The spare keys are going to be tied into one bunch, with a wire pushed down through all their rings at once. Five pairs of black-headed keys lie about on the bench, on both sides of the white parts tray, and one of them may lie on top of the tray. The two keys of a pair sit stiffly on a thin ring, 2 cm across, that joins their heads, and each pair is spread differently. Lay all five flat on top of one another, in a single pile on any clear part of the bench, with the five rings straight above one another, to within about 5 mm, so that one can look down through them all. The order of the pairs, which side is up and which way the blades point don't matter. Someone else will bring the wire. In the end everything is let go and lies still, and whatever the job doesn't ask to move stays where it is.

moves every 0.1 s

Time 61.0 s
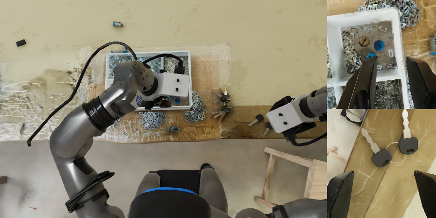C578 R563666276474596488461501592055e573611237 L496659288543590494486500401027e448620259

L484491498500503494500
L489493500501502495500
L497494499501502497500
Re497496502 L502494500501502497500
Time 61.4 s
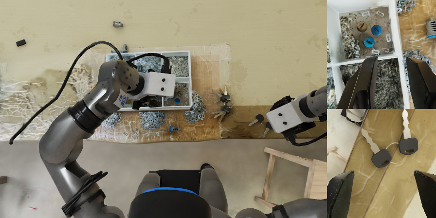C578 R563667276475596488460501592055e573611238 L492658288546588493485500401027e443621256

Re498496502 L504494500501502498500
L504494500501502498500
R501501499 L504495500
R500498502 L504495500
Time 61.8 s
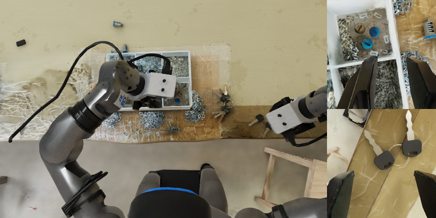C578 R563667275475596487460502592055e573611238 L492658287546588492484500401027e443621256

R500498502 L503495501
L502497501
L501498500
hold
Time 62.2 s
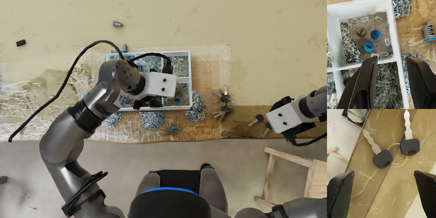C578 R563667275474596487460501592055e572611238 L493657287547588492483500401027e443621257

hold
hold
hold
R497505498501500500478
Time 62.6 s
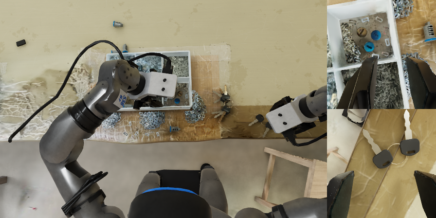C578 R563667276474596488460501592050e572611238 L493657287548588492483501401027e443621257

R495510497500500500478
R496512495499499499488
R498511496
R498510496
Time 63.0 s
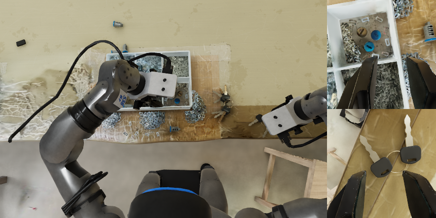C578 R562670275474596489460500592033e573611238 L493657287548588492483500401027e443620257

R499509497
R500508497
R500508497
R501507497
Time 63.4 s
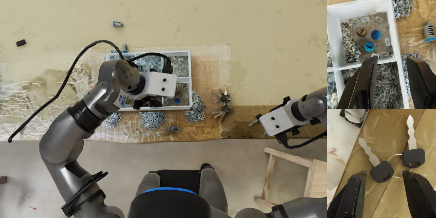C578 R561672275474596489460500592033e573611238 L493657287548588492483500401027e443620257

R500507498
R501505498
R501504498
R502503498
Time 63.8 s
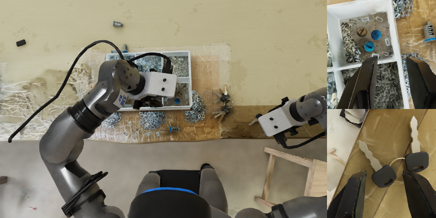C578 R561673275474596488460500592033e572612239 L493657287548588492483500401027e443620256

R502503498
R502503498
R502502498
R502502498
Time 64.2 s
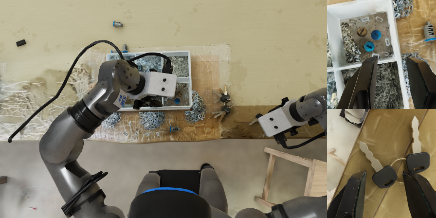C578 R561673275474596488459500591033e573612239 L493657287548588492483500401027e443620256

R501502498
R501502499
R501502498
R501501498500501499467
R501501498499501499467
R501501498499500500479
